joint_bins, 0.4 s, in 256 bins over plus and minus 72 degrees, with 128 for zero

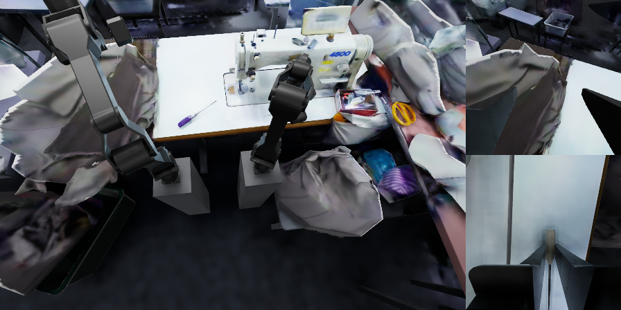R joints -30 93 47 -38 8 54, 226 -327 13, 2 -18 -98, -99 -10 0, 9. L joints 20 71 83 -53 -1 0, 321 290 321, 71 27 -65, 35 -94 0, 85. Camera -237 -32 774, 36 -4 -93, -11 -99 0

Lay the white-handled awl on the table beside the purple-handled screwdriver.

127 128 129 127 128 127 0 128 128 128 128 128 128 253
